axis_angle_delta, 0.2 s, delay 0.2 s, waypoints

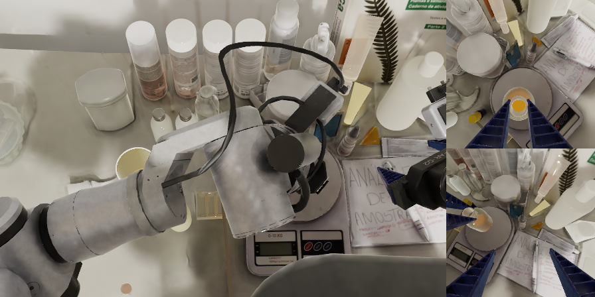R 383 -198 188, 56 32 -76, 50 -87 1, 85. L 402 -57 139, 43 -36 -83, -64 -76 0, 26. Camera 114 51 865, 38 1 -93, 3 -100 0

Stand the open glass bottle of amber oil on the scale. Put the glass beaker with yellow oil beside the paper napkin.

right position: 0.0 -0.8 0.2; rotation: -0.47 0.38 -0.79 0.1; gripper: 8.5
left position: -0.2 -0.2 -2.2; rotation: 0.81 0.10 -0.58 0.2; gripper: 0.0
